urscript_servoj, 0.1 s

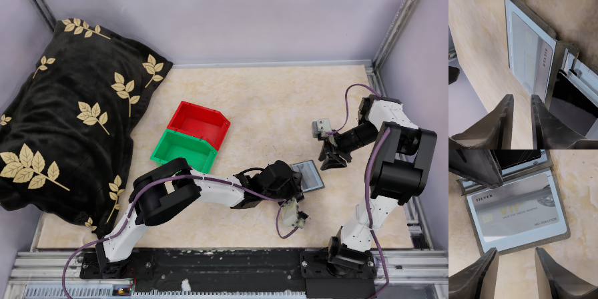R joints -16 107 73 -76 -42 -111, 286 -294 79, -7 72 -69, 99 0 -11, 30. L joints -67 129 76 17 4 93, 251 -224 41, 25 -78 -57, -18 54 -82, 13. Camera -161 -34 953, 49 4 -87, 0 -100 -4
servoj([-0.2725, 1.8756, 1.2814, -1.3284, -0.7295, -1.9405]) # right
rq_move(163) # right
servoj([-1.1723, 2.2431, 1.3287, 0.3025, 0.0676, 1.6238]) # left
rq_move(214) # left

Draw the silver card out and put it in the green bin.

servoj([-0.2698, 1.8530, 1.2586, -1.2898, -0.6955, -2.0447]) # right
rq_move(196) # right
servoj([-1.1652, 2.2093, 1.3069, 0.2855, 0.0890, 1.6399]) # left
rq_move(216) # left
